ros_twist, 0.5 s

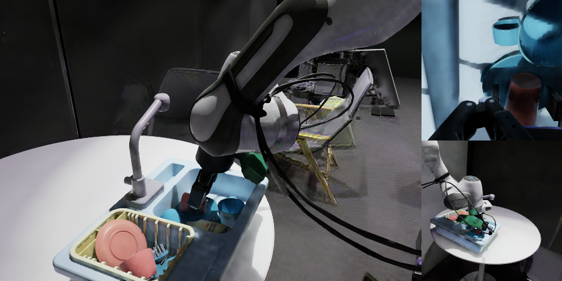R 646 -34 63, 31 4 -95, -18 98 -2, 50. Camera 344 479 497, 42 -80 -43, -89 -46 0

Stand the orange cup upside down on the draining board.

twist: {linear: {x: 0.003, y: 0.000, z: -0.001}, angular: {x: 0.00, y: 0.00, z: 0.00}}
gripper: {position: 0.007}
